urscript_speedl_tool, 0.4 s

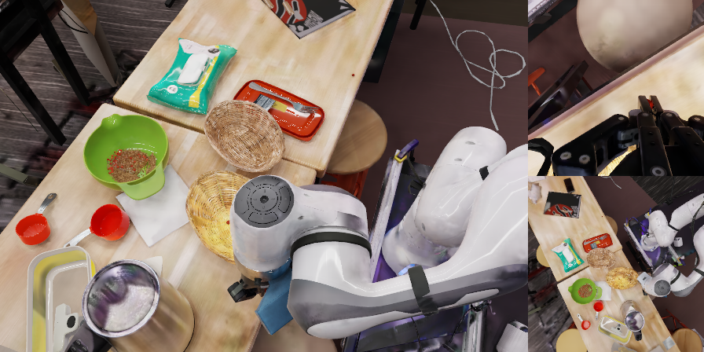R -8 776 225, -1 100 -2, -82 -2 -57, 5. Camera 848, 0 86 52, 100 1 0

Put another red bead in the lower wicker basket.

speedl(in_tool([0.001, -0.001, -0.001, 0.00, 0.00, 0.00]), a=5)
rq_move(254)
